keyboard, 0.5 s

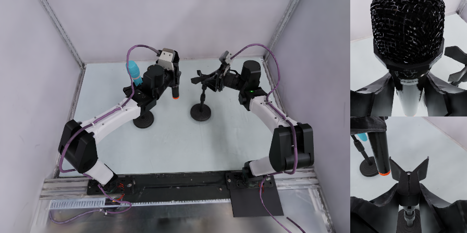R 121 679 567, -87 12 48, 50 8 86, 25. L -9 647 584, 41 17 90, 91 -10 -39, 35. Camera 937, -1 87 49, 100 1 0

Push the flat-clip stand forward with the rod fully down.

R> d3 r32 w90 i3 x25 L> a45 f54 s99 k11 q7 j13 x35
